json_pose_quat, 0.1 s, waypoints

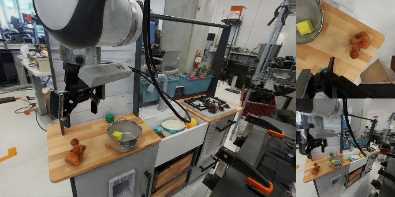R 668 341 156, 8 4 -100, -35 94 1, 88. Camera 294 455 395, 65 -65 -40, -67 -73 10
{"arm": {"position": [0.668, 0.341, 0.156], "rotation": [0.041, -0.180, 0.983, 0.011], "gripper": 0.088}}

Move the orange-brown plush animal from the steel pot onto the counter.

{"done": true}
